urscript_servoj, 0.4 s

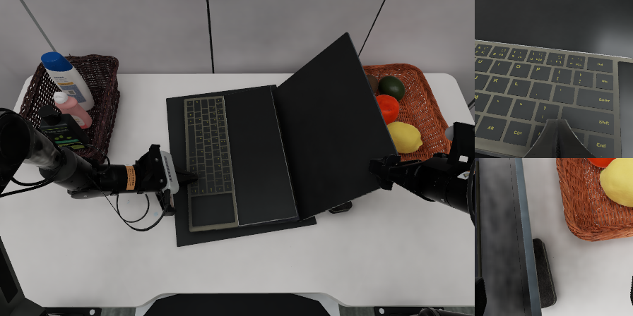R joints -9 57 -27 27 29 -20, 260 -292 174, 62 15 -77, -3 -97 -22, 100. L joints -6 124 -40 73 -54 -11, 316 102 28, 26 -80 -54, -95 -31 -1, 0. Camera -3 2 688, 49 0 -87, 0 -100 0
servoj([-0.1562, 0.9960, -0.4731, 0.4770, 0.5011, -0.3493]) # right
rq_move(0) # right
servoj([-0.1068, 2.1667, -0.6938, 1.2686, -0.9355, -0.1934]) # left
rq_move(255) # left

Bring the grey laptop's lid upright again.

servoj([0.1914, 1.0081, -0.4233, 0.0146, 0.3604, 0.3279]) # right
servoj([-0.1065, 2.1731, -0.6920, 1.2769, -0.9130, -0.1926]) # left
